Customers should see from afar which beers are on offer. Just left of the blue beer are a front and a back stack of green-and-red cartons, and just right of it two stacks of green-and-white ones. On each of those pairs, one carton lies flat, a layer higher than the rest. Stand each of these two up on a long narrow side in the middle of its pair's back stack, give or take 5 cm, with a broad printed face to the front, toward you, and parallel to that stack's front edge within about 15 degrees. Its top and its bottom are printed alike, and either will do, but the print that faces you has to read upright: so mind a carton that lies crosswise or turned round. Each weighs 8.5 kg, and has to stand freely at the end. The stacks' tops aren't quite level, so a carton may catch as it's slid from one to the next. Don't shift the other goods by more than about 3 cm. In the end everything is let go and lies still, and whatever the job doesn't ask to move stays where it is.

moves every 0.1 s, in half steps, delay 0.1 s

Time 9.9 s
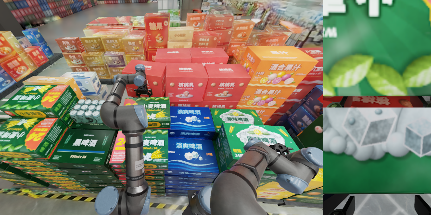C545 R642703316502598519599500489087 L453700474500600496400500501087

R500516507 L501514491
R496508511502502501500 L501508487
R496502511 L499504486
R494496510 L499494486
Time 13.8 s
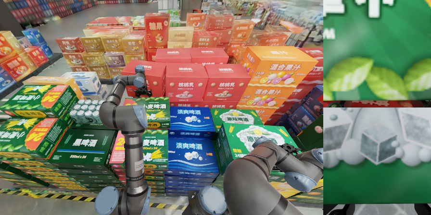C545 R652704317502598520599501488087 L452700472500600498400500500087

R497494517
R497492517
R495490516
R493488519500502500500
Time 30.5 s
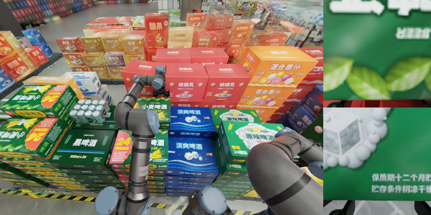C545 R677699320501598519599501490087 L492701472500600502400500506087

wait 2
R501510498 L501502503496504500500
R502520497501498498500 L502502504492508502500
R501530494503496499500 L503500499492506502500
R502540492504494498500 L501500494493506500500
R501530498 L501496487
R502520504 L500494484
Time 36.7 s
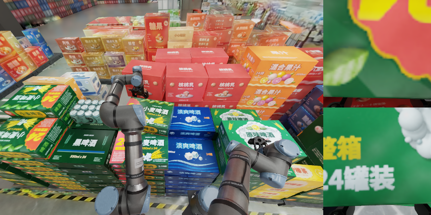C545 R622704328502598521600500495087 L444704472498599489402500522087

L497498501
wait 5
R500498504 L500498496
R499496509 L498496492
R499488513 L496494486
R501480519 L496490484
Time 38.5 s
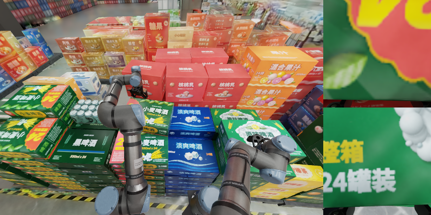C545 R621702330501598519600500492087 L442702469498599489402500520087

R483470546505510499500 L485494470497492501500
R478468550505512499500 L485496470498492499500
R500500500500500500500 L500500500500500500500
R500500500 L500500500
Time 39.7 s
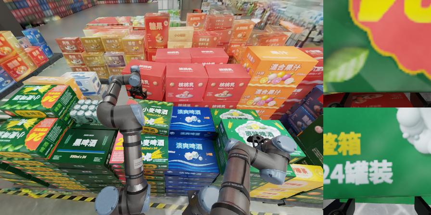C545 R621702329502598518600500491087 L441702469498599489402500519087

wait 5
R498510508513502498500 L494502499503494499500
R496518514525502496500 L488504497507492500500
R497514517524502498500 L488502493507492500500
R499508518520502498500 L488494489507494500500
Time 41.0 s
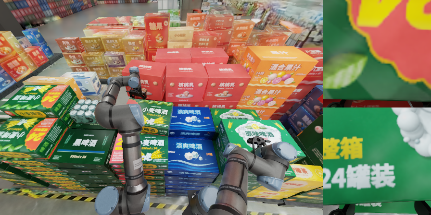C545 R620704332503596528599500490087 L440702468499600492401500516087

R496472523 L490484478
R494474527 L489486475
R494478527503504499500 L489490475497494501500
R494480527 L488492477499494502500
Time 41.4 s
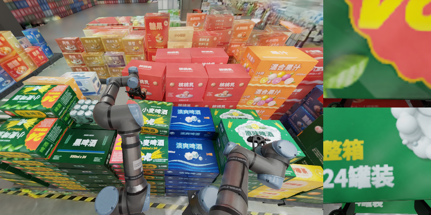C545 R620702333502596528599501489087 L439701466499600492401500515087

R491480532503506499500 L485492473499492502500
R490478533503506499500 L485492470497492501500
R489478535503506499500 L485490473498492499500
R487478539503508499500 L486490469498492499500
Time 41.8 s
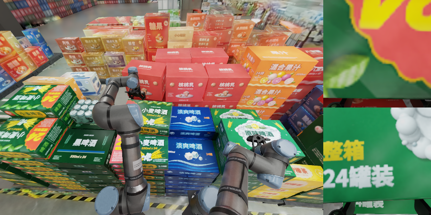C545 R620701333503596527599500488087 L438701465499600492401500513087

R485476542505506499500 L482490467498492499500
R500500500500500500500 L500500500500500500500
hold
R503500488 L501504510
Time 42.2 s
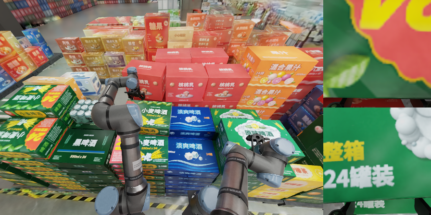C545 R619701333504596527599500486087 L437701464499600493401500512087

R503502488 L504504521
R503504488 L503504523
R501504491 L502502520
R500502496 L502502513
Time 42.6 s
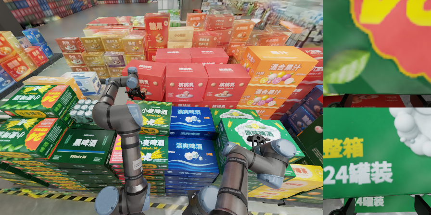C545 R619701332504596527599500487087 L438701466499600492401500512087

L500500507
hold
hold
hold
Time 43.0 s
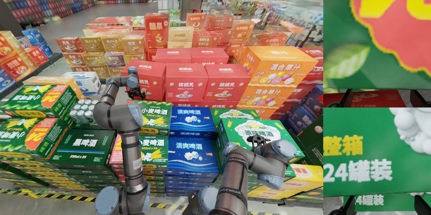C545 R619701332503596527599500487087 L438701467499600492401500512087

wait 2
R501512503
R500522504503500499500
R500532507505498499500
R499528506
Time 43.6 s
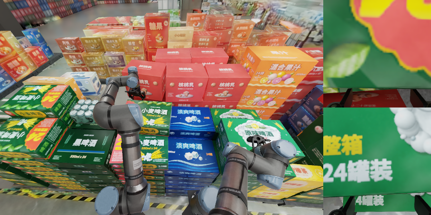C545 R619702332503596527599500487087 L438701467499600492401500512087

R499518509
R500510512
R502500513
R501494514
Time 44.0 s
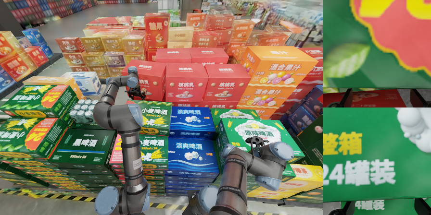C545 R619705333504596529599500488087 L438701467499600492401500512087

R501490514
R501484514
R500482516
R499478518503502499500
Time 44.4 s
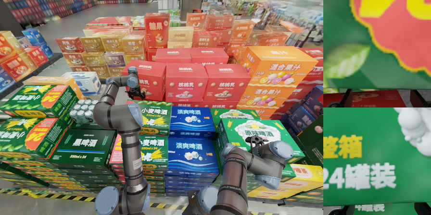C545 R619705334503596528599500488087 L438702467499600492401500512087

R499472522
R498470524503504499500
R498468524
R496466528
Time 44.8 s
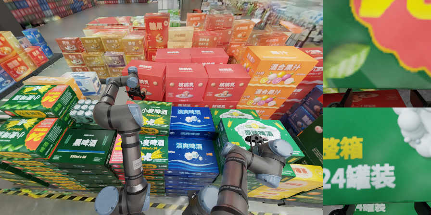C545 R619704334503596527599500487087 L438702467499600492401500512087

R494466531504504498500
R493470528504506498500
R493470528504506498500
R492466534505506499500
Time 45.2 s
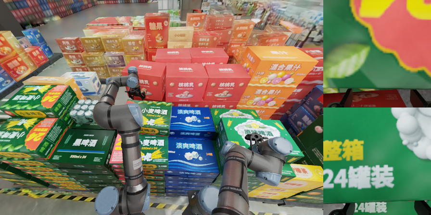C545 R618702336504596527599500486087 L438701467499600492401500512087

R491466536505506499500
R491468536505506499500
R490468538505506499500
R489466542505508499500
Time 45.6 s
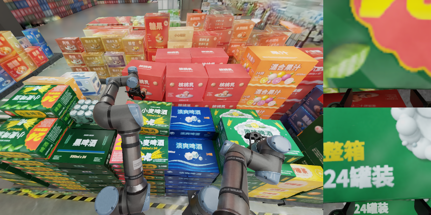C545 R618701337504596527599500484087 L438701467499600492401500512087

R489466542505506499500
R487466546505508499500
R488466544505506499500
R488468544505508499500
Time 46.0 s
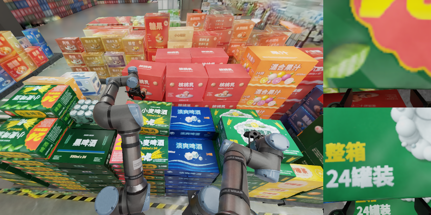C545 R617700338504596526598500482087 L438701467499600492401500512087

R485466549505508499500
R484466551507508500500
R485464554507508500500
R484464556508508498500
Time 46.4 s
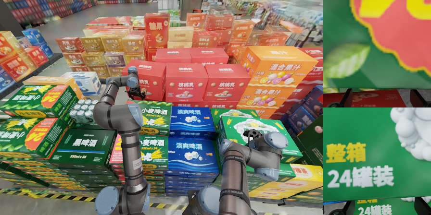C545 R616699339505597526598500481087 L438701467499600492401500512087

R482462559508510498500
R482462559508508498500
R482460563508510498500
R482460563508510498500
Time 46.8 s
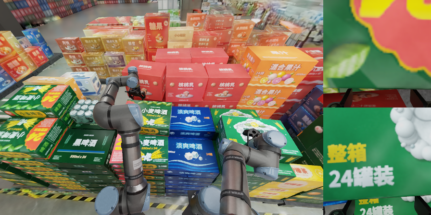C545 R616699340506597525598500479087 L438701467499600492401500512087

R482458568508510498500
R481456570510510499500
R479454573510510499500
R480454571510510499500
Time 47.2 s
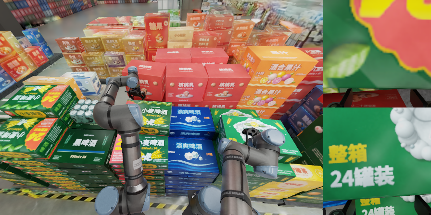C545 R615698341506597524597500477087 L438701467499600492401500512087

R479454576510512499500
R479452576510510499500
R479452580510512499500
R479450580511510497500
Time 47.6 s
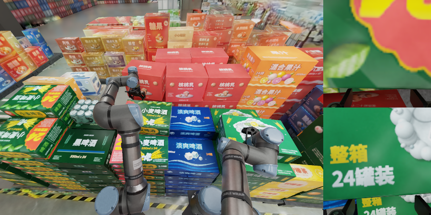C545 R615697342506597524597500476087 L438701467499600492401500512087

R477448584511512497500
R500500500500500500500
R500500500
R504508486
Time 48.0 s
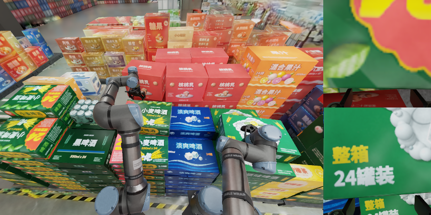C545 R614696344507597524596499473087 L438701467499600492401500512087

R504512481
R505512475
R504508481
R504506486
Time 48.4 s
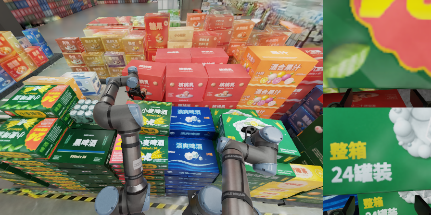C545 R614697342507597524597500475087 L438701467499600492401500512087

R502502492
R502502497
hold
hold
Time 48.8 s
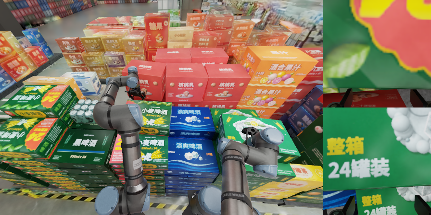C545 R615697341507597524597500475087 L438701467499600492401500512087

hold
R502492497500498500500 L497510494495498501500
R503480495498494499500 L491520488487498502500
R504476493 L490520485487496502500
R507464492498492499500 L492518486487498502500
R509458492498490499500 L494510487493498500500
R509452492500490500500 L495504488
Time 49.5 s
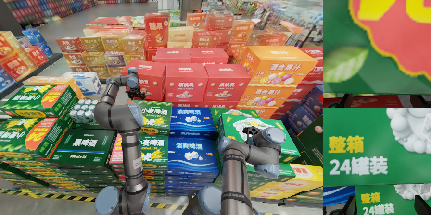C545 R615695340506597523597499477087 L437703466499599488401500511087

R509454492500490500500 L496500491
R512452491500488500500 L497496489
R517452491498486499500 L497492489
R519450490498484499500 L499492490
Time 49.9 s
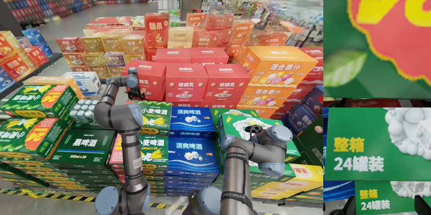C545 R616690339505597524598499481087 L437703464499599486401500511087

R523450492498482499500 L499492490
R523450492498482499500 L499492490
R530458496498480499500 L496492486
R535464499497478498500 L496492486
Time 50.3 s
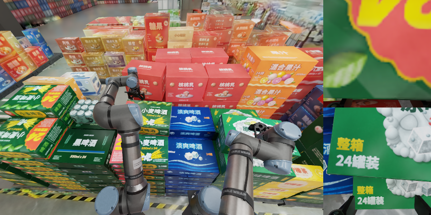C545 R619684338504597523599498488087 L436703464499599487401500511087

R540472502497476498500 L495492485497498501500
R544476504497476498500 L494492483
R539480504498478499500 L494492483
R540484507498480499500 L492494482497496501500
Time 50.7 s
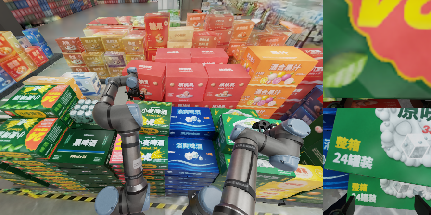C545 R623680338503597522600498498087 L436702464499599487401500511087

R542488508498480499500 L491494479
R543492509498478499500 L491494476
R545494510498478499500 L491494476497494501500
R545494510497478498500 L490494473497494501500
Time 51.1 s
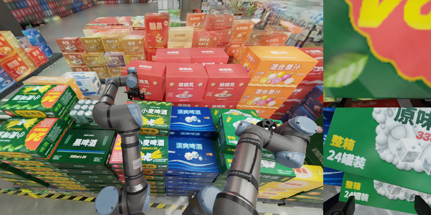C545 R628679339501598522600497507087 L436702463499599487401500510087

R547494511497478498500 L490494473497494501500
R547494511497478498500 L492496477
R547494511498478499500 L494498478498496499500
R547496511498478499500 L492498477498494499500
